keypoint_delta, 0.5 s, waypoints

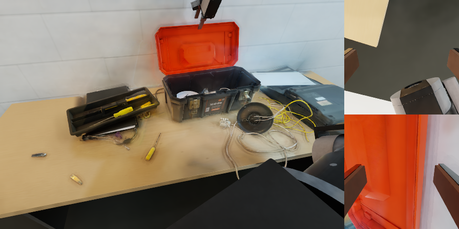R 120 184 835, -13 85 51, -21 -53 82, 54. L -612 261 75, -1 100 -1, 50 0 -86, 74. Base. Head -30 42. Camera 539, 0 67 74, 100 0 0

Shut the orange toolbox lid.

R497512510501502496499497503 L500500500 B500500500 E501500
